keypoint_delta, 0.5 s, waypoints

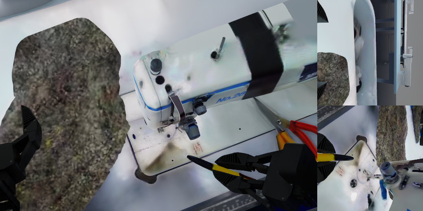R 117 715 140, -76 58 28, 36 2 93, 14. L -286 656 236, -22 29 93, 97 -1 23, 94. Camera 762, 0 94 35, 100 0 0

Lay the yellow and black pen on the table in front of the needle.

R465529502497496467477495444
